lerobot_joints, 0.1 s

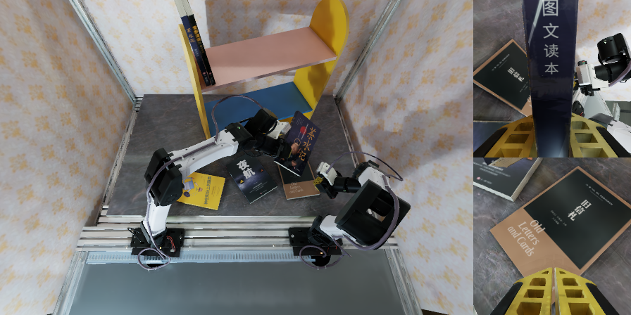R joints -41 78 38 -56 -41 -99, 201 -332 65, 36 55 -75, 83 -55 -1, 0. L joints -50 117 104 -30 29 -33, 266 -186 203, -1 -80 -61, -54 -51 67, 15. Camera -112 1 854, 48 0 -87, -1 -100 0
{"right_j1.pos": -41.1, "right_j2.pos": 78.0, "right_j3.pos": 38.1, "right_j4.pos": -56.5, "right_j5.pos": -41.4, "right_j6.pos": -99.4, "right_grip.pos": 0, "left_j1.pos": -49.6, "left_j2.pos": 116.8, "left_j3.pos": 103.9, "left_j4.pos": -30.0, "left_j5.pos": 28.9, "left_j6.pos": -32.5, "left_grip.pos": 16}

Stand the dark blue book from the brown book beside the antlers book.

{"right_j1.pos": -41.1, "right_j2.pos": 78.0, "right_j3.pos": 38.1, "right_j4.pos": -56.4, "right_j5.pos": -41.4, "right_j6.pos": -99.4, "right_grip.pos": 0, "left_j1.pos": -52.1, "left_j2.pos": 107.5, "left_j3.pos": 94.1, "left_j4.pos": -21.8, "left_j5.pos": 13.0, "left_j6.pos": -30.4, "left_grip.pos": 0}
